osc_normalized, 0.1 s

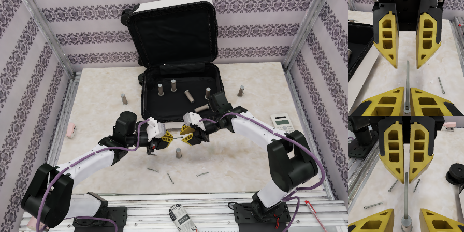R 248 -24 169, -15 89 -43, 99 17 -1, 23. L 238 27 172, 15 -92 -35, -99 -16 1, 3. Camera -174 -15 977, 54 3 -84, -2 -100 -4

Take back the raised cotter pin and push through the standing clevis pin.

[0.000, 0.000, 0.002, 0.000, 0.000, 0.000, 0.51, 0.000, 0.000, 0.000, 0.000, 0.000, 0.000, 1.00]
